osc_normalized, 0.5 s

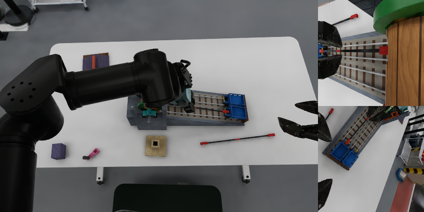R 396 -368 222, 60 43 -67, 58 -82 0, 71. L 459 -98 116, 0 -39 -92, 100 0 0, 15. Camera 146 -4 860, 39 4 -92, 2 -100 -4

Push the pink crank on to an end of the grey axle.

[0.000, 0.000, 0.000, 0.000, 0.000, 0.000, -0.51, 0.001, 0.119, 0.250, -0.051, 0.039, 0.087, 0.66]
